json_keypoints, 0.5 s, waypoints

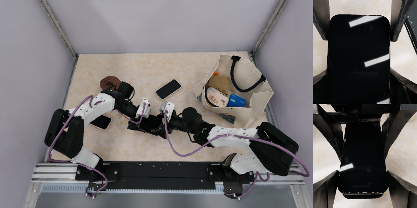R 195 30 146, 32 92 -22, 94 -33 -4, 72. L 208 74 110, -27 -81 -52, -95 31 2, 75. Camera -163 -5 955, 49 4 -87, 1 -100 -4
{"right": {"points": [156.4, -81.0, 172.4, 151.4, 45.0, 148.0, 237.7, 14.3, 144.1]}, "left": {"points": [240.5, 170.7, 172.5, 162.2, 88.8, 110.5, 252.8, 59.2, 108.6]}}

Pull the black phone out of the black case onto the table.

{"right": {"points": [139.6, -125.1, 174.5, 138.8, -1.9, 145.8, 214.5, -28.7, 141.2]}, "left": {"points": [253.1, 207.0, 172.6, 180.4, 121.2, 114.7, 255.9, 95.6, 112.7]}}
